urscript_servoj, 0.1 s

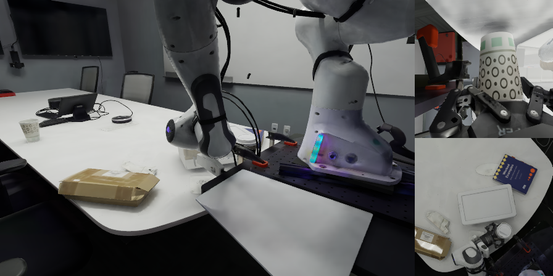R joints 75 65 -40 -138 -4 136 143, 291 -89 101, -23 -89 -39, 97 -26 0, 80. Camera -113 623 431, 61 -72 -33, -76 -64 0
servoj([1.3116, 1.1342, -0.6935, -2.4170, -0.0677, 2.3767, 2.4959])
rq_move(23)

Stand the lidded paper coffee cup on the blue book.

servoj([1.3156, 1.1205, -0.6985, -2.4255, -0.0818, 2.3751, 2.4979])
rq_move(24)
